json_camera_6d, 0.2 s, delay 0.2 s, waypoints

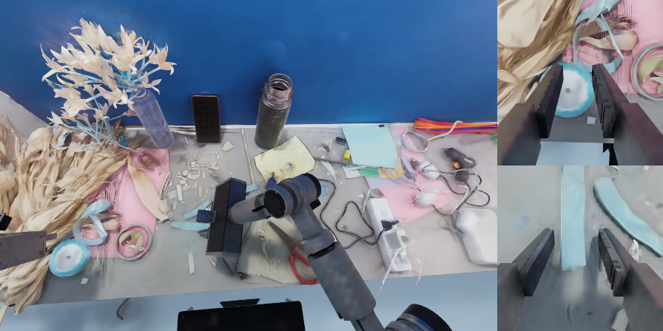R -123 160 579, -55 33 77, 8 -90 44, 33. L -423 148 439, -9 16 98, 99 -5 10, 21. Camera 622, 6 -44 -90
{"right": {"position": [-0.123, 0.160, 0.579], "rotation": [-0.830, -0.301, -0.469, 0.076, -0.895, 0.439], "gripper": 0.033}, "left": {"position": [-0.423, 0.148, 0.439], "rotation": [-0.062, -0.986, 0.155, 0.994, -0.046, 0.100], "gripper": 0.021}}

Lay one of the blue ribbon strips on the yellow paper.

{"right": {"position": [-0.124, 0.162, 0.583], "rotation": [-0.829, -0.298, -0.473, 0.069, -0.894, 0.442], "gripper": 0.032}, "left": {"position": [-0.423, 0.148, 0.439], "rotation": [-0.052, -0.987, 0.152, 0.995, -0.037, 0.096], "gripper": 0.020}}
